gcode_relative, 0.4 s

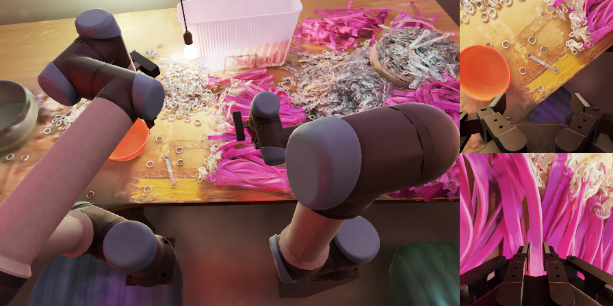R 405 -64 79, 27 5 -96, 95 13 27, 16. L 331 272 315, -1 0 -100, -67 -74 1, 85. Camera -172 20 942, 51 0 -86, -3 -100 -2

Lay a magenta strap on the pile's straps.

T1 G91 G1 X-4.9 Y8.2 Z10.9 A0.4 B0.0 C0.0 S0.0
